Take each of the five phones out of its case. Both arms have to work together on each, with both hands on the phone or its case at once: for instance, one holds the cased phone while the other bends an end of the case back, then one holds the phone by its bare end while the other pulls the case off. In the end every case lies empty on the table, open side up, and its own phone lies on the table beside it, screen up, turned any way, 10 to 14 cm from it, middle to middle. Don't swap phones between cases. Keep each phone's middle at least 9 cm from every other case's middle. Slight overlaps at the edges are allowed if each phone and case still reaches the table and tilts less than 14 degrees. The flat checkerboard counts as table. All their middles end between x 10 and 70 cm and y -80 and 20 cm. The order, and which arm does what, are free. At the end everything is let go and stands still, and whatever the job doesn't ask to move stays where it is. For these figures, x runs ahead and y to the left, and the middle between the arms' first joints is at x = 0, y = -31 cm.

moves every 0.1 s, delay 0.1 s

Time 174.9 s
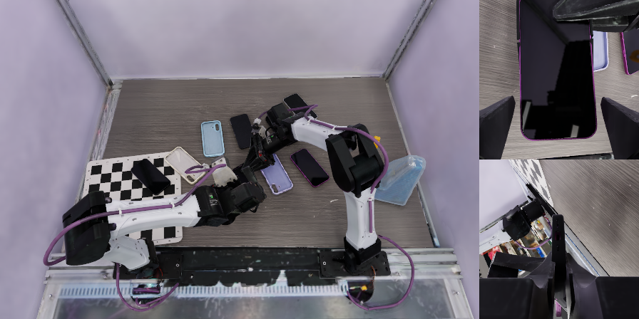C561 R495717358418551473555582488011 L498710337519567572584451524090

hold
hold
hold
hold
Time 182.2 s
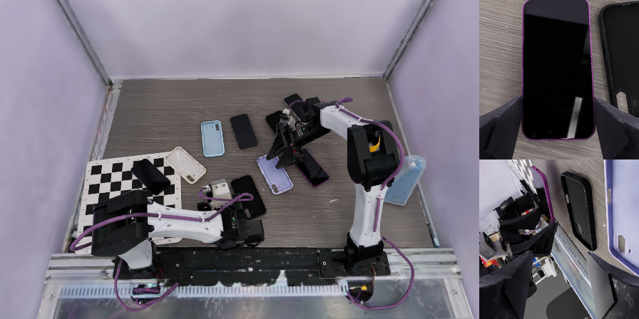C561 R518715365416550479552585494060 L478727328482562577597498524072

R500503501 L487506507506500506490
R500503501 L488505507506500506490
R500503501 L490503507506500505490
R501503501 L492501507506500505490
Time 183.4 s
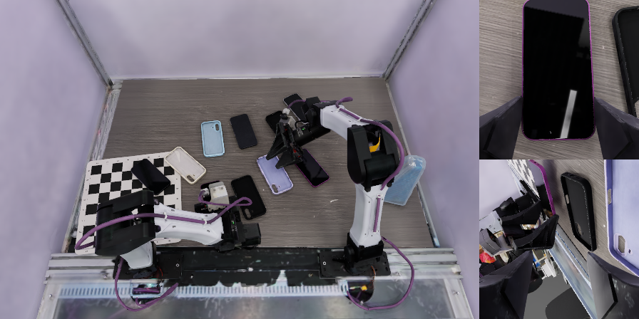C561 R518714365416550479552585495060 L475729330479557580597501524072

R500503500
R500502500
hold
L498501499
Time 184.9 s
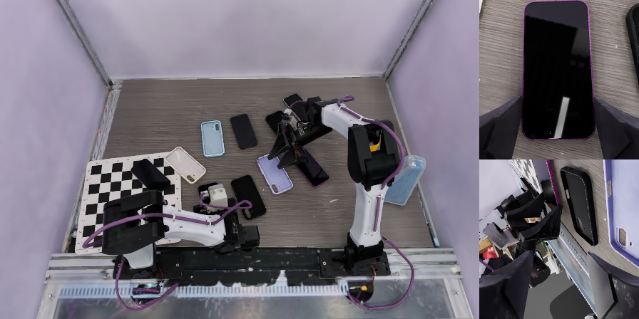C561 R522712364417550478553584491060 L472732330476555580597506525088

R538453484504499501500 L508506501500500495500
R538454481503498501500 L506506500499500496500
R537456478502497501500 L505505499499500497500
R527467481501497500500 L505493499
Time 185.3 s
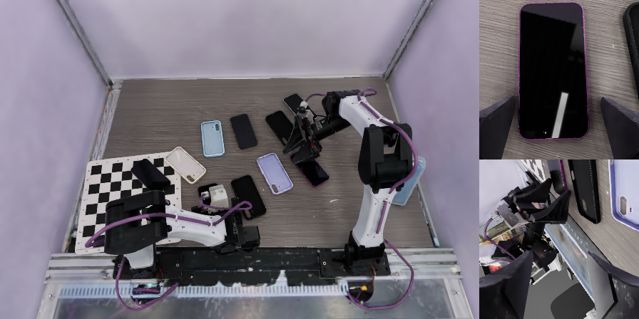C561 R533701363416550480553585492060 L473733330477555580597504525089

R516477483501497500500 L504481499
R507484485501497500500 L504467499
R503487488502497500500 L507455499499500496500
R502488490503498501500 L509451500499500495500
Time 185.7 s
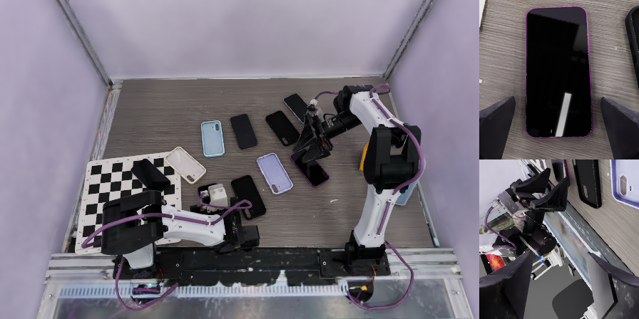C561 R537698361416550479553584491060 L473728330477555580597504525089

R502488492503498501500 L505464499499500497500
R501489493 L501471498
R501493495 L500476498
R501498498 L502475498
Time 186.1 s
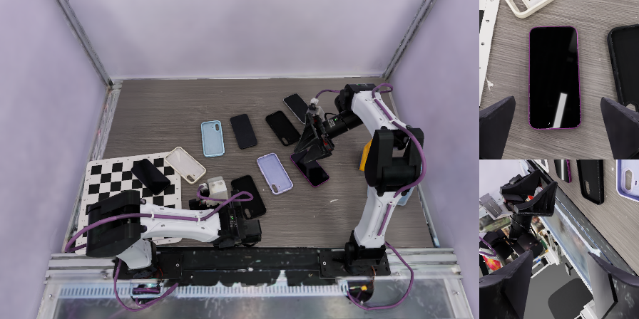C561 R537695359416550479552585495060 L473719330477555581597504525089

L505475499499500496500
R501502501 L505478499499500496500
R500502501 L505481499499500496500
R500502501 L505482499499500496500
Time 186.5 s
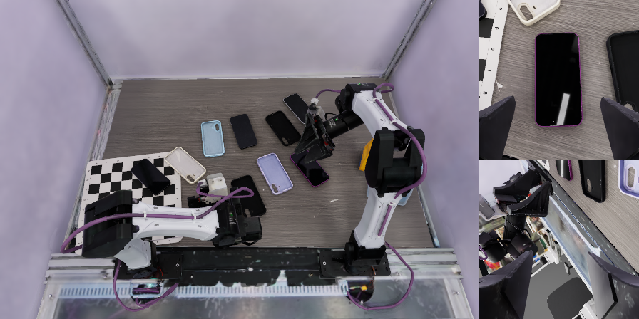C561 R537694359416550479552585495060 L473714330477555580597505525089

R500502501 L505482499499500496500
R500502501 L506482499499500495500
R500502501 L506484499499500495500
R500502501 L506487499499500495500
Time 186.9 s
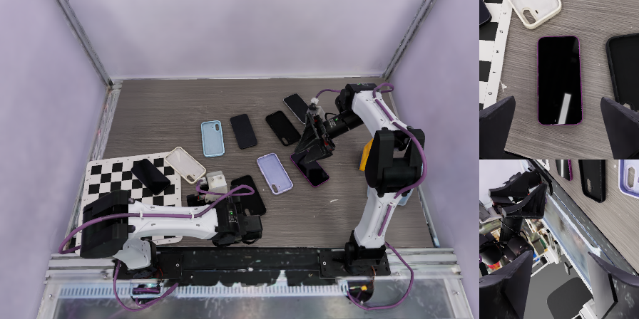C561 R537694359416550479552585495060 L473711330476555580597506525089

R500502501 L506490499499500495500
R500502501 L507491499499500495500
R499502501 L507491499499500495500
R499502501 L507492499499500495500
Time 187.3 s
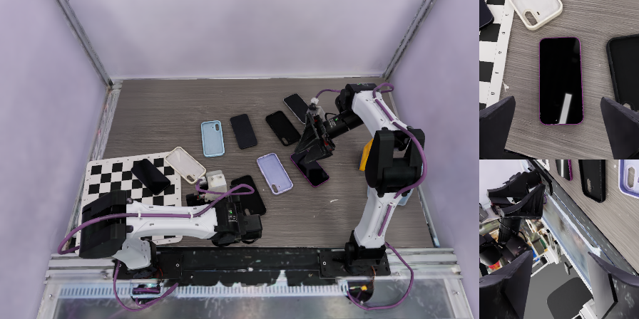C561 R537694359416550479552585495060 L473711330476554580597506525089

R500502501 L507493499499500495500
R500502501 L504496498499500497500
L502500498
L501502498
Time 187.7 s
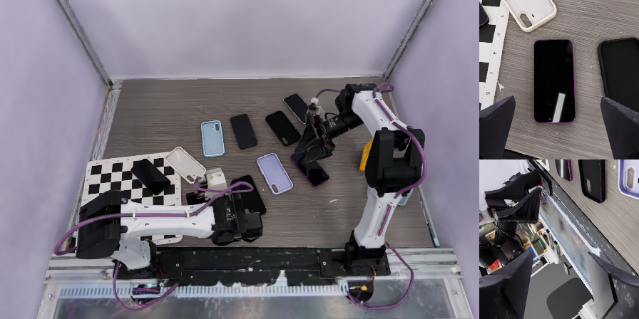C561 R537695359416550479552585496060 L474708330478555581597502525089

L500503498
L500503498
L500503498
L500503498
L500502499
hold
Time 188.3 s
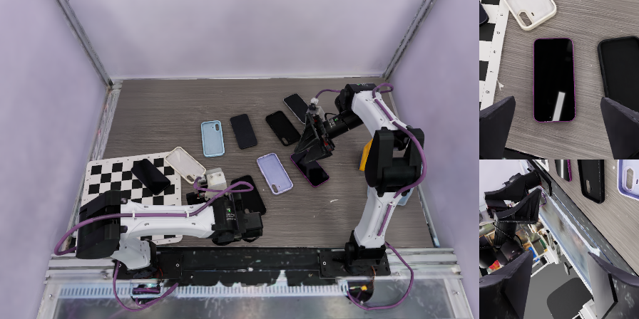C561 R537695359416550479552585495060 L474708330478556580597502525089

hold
hold
hold
hold
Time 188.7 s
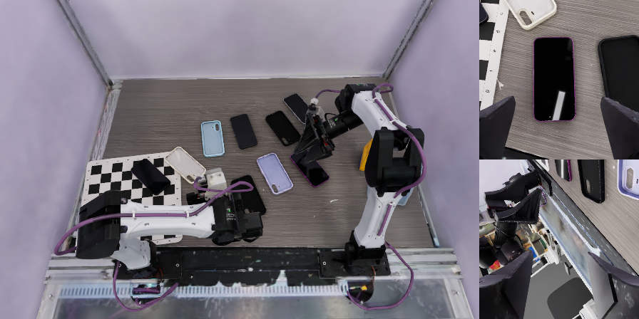C561 R537695359416550479552585495060 L474708330478556580597502525089

hold
hold
hold
hold
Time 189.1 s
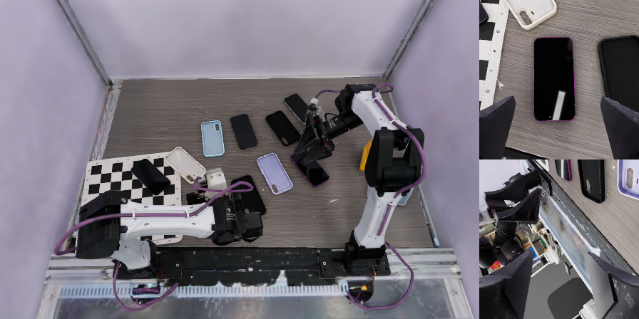C561 R537695359416550479552585495060 L474708330478556580597502525089

hold
hold
hold
hold
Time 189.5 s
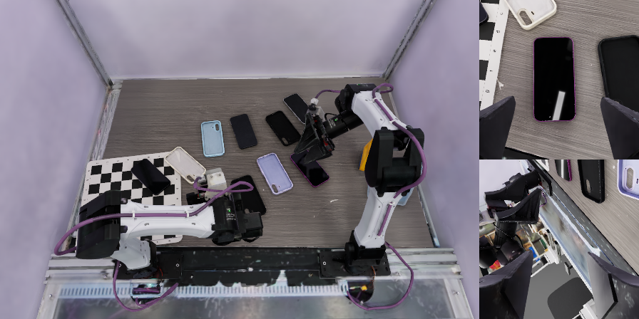C561 R537695359416550479552585495060 L474708330478556580597502525089

done
